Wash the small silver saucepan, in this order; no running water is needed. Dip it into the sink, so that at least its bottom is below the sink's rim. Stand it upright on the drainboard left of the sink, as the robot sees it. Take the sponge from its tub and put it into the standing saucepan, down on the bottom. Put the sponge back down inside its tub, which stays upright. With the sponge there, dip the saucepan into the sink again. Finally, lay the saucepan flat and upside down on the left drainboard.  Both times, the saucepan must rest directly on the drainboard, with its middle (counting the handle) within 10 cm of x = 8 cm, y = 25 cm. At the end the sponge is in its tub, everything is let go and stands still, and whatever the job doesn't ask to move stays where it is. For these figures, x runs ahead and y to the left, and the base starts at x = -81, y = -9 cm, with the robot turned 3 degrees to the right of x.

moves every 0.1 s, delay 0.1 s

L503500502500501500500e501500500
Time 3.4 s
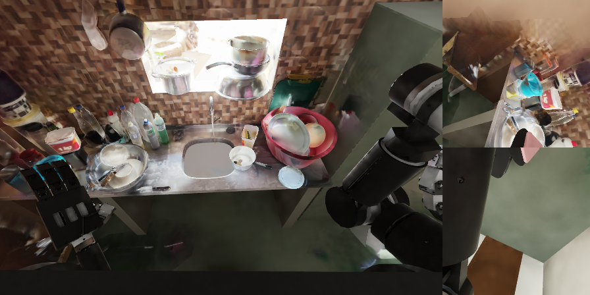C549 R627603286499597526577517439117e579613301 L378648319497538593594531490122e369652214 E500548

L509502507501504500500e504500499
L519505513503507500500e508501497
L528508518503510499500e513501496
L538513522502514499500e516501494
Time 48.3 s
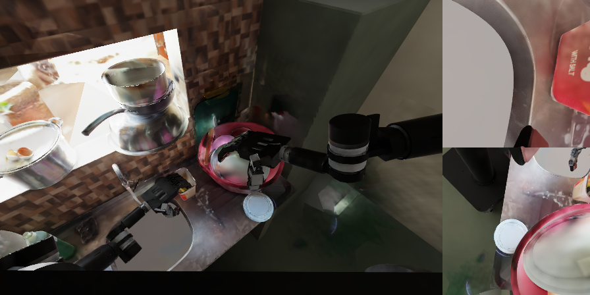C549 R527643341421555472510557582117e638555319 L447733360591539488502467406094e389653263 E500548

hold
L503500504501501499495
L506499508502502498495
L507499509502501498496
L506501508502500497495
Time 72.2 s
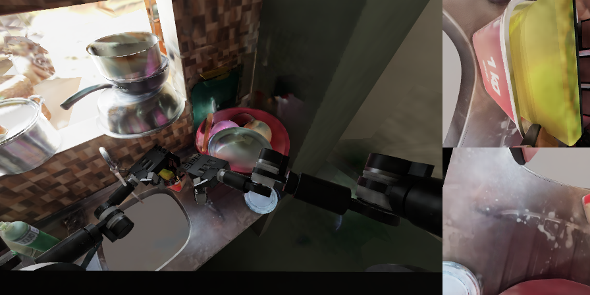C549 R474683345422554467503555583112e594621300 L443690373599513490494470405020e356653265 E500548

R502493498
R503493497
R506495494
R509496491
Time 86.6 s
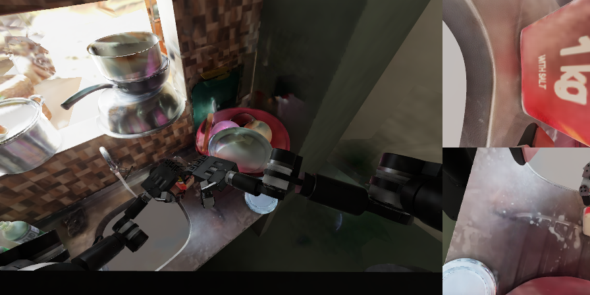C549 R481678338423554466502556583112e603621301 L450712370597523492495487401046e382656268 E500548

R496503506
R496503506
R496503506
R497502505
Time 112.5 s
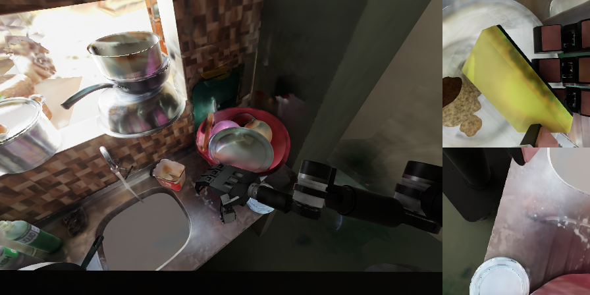C549 R497672322423554466502556583112e620625297 L363700273544525587590493457020e359632172 E500548

L500503500
hold
L500502500
L500502500
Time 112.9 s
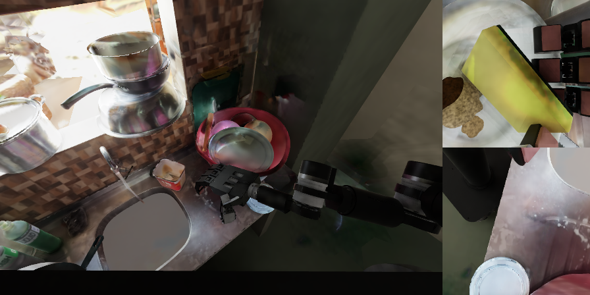C549 R497672322423554466502556583112e620625297 L363701273544525587590493457020e359632173 E500548

L500502500
L500503500
L500503501
L500502501
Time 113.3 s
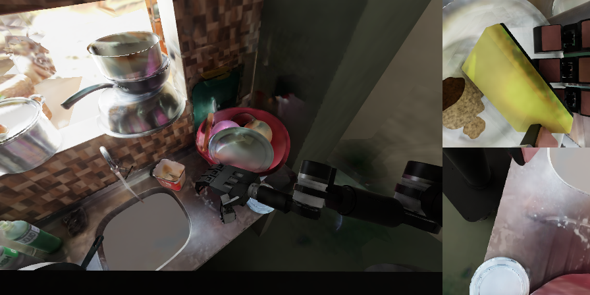C549 R497672322423554466502556583112e620625297 L362702273544525587590493457020e360633173 E500548

L500502500
hold
hold
hold
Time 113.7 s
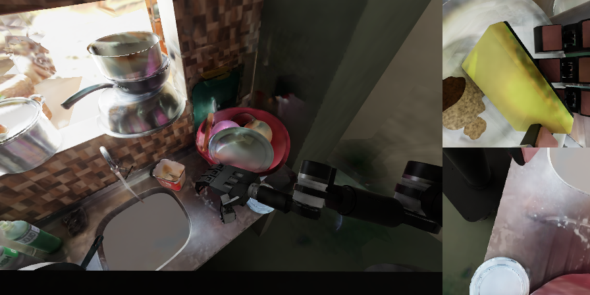C549 R497672322423554466502556583112e620625297 L362702273544525587590493457020e359632173 E500548

hold
L501487500499499500500
L501473501
L501468500
L501468499499500501500
L501469499
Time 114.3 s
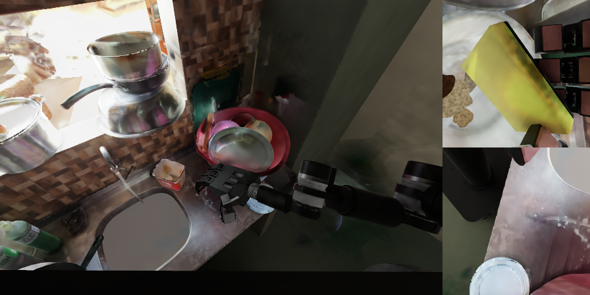C549 R497672322423554466502556583112e620625297 L363691274543526587590493458020e357626168 E500549

L501469500
L501468500
L501468500499500501500
L501483500
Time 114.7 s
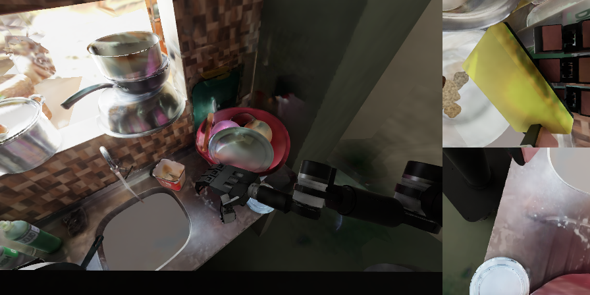C549 R497672322423554466502556583112e620625297 L364676274542528586590494458020e354618163 E500549

L500496500
hold
hold
L505501506501501500500e504505502
L520504523503504499500e513517507
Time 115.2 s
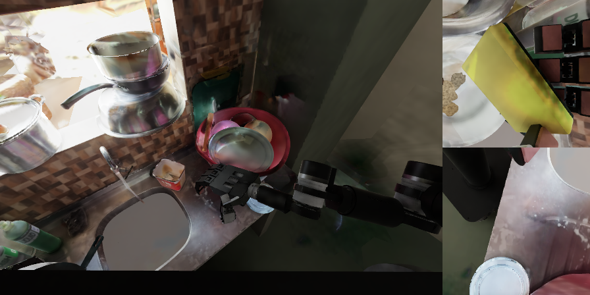C549 R497672322423554466502556583112e620625297 L365675275543527586590494457020e356619164 E500549

L539507546504509499500e525533516
L555508566506513500500e535545527
L568506581506515501500e544553539
L577503590505516501500e551554550
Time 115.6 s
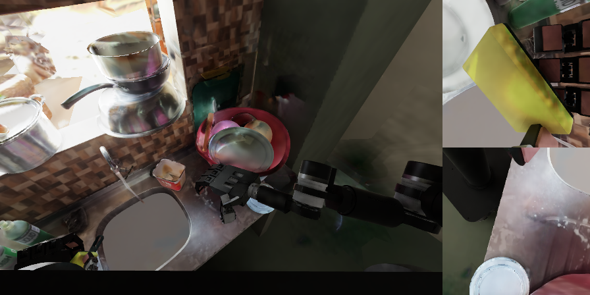C549 R497672322423554466502556583112e620625297 L385678296556522580582496443020e366631171 E500548

L583498593504516501500e554549559
L585493592502516502500e555541565
L582488586501515502500e552531566
L575485574499513503500e547520562
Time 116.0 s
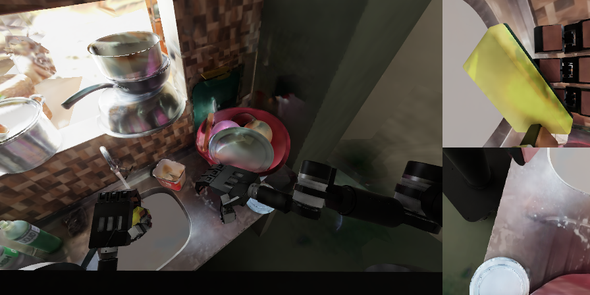C549 R497672322423554466502556583112e620625296 L422678333574521564565500424020e389650194 E500548

L564482560499511502500e540511553
L548483543499508501500e530505541
L528490525499505502500e517502524
L510495510e506501509
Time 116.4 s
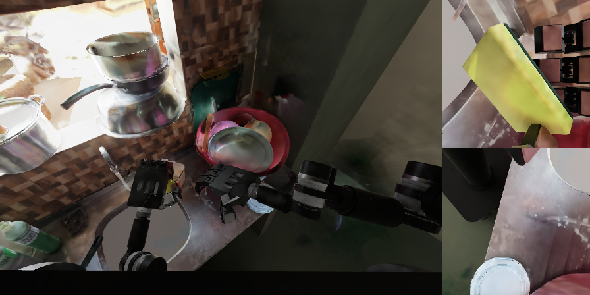C549 R497672322423554466502556583112e620625296 L447672355582525551553500415020e404655214 E500548

L501499502
hold
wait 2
L499501506500501501500
L498502512500502503500
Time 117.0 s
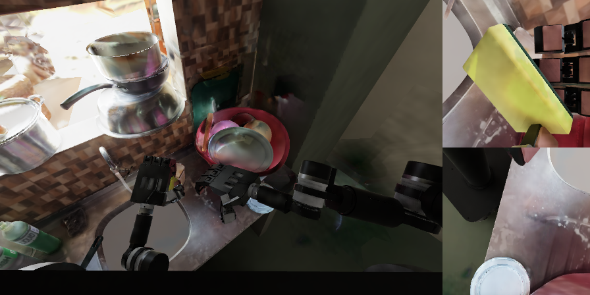C549 R497672322423554466502556583112e620625296 L448672357583525550552500415020e405655216 E500548

L498502514500502505500
L499501508500501503500e486506511
L498500508500501502500e482506512
L499501511500503503500
